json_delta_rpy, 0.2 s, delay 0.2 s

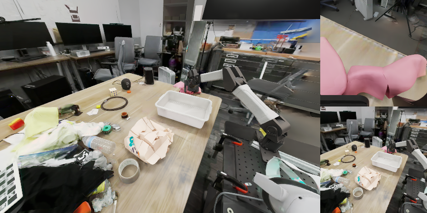R 485 -436 43, 31 -69 -65, -91 -42 1, 74. Camera 307 530 541, 36 -73 -58, -89 -46 2

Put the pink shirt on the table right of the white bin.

{"arm": {"position": {"x": -0.9, "y": 0.1, "z": 4.1}, "grip": 0.99}}
